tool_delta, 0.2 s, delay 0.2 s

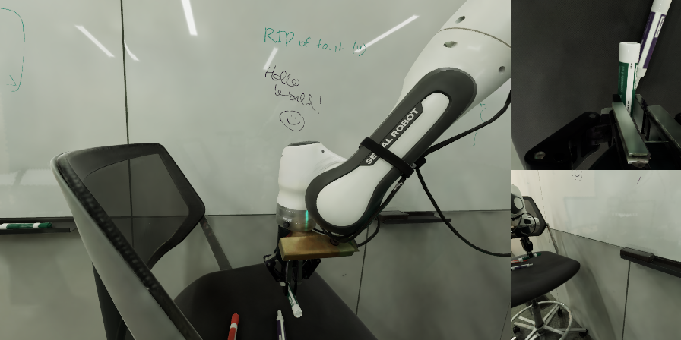R 98 348 445, 1 100 7, -99 2 -17, 18. Camera 403, 1 15 99, 100 -5 0

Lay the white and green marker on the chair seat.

R532561521499507522483
